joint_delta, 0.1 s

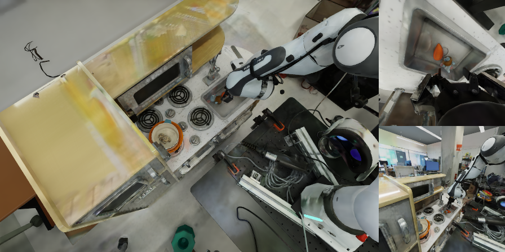R joints -35 64 19 -108 12 178 -71, 580 -122 30, 23 21 -95, -54 84 6, 69. Camera 306 333 973, 25 -20 -95, -63 -78 0

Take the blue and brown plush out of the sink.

R528578487580494504506501
